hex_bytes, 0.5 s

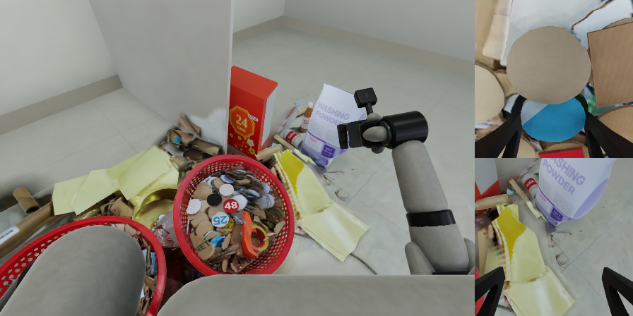R 346 437 526, 13 65 75, 98 -22 2, 89. L -398 742 245, 1 100 2, 54 1 -84, 55. Base. Camera 914, 0 72 70, 100 0 0

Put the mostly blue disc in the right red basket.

80080080080080080004676F7EA7477F48027F2734800800800
